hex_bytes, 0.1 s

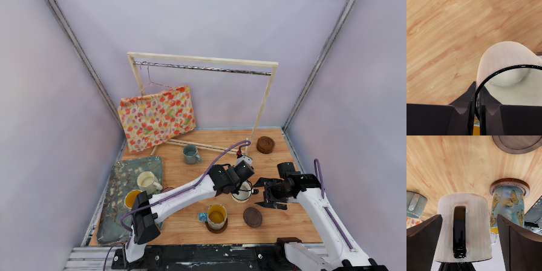R 223 712 267, -26 95 20, -7 19 -98, 69. L 115 688 305, 32 80 51, 83 3 -56, 6. Camera 873, -2 75 66, 100 3 0

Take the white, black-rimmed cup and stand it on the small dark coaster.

7EF80582880080080039A7FD8047FF800800800FFF
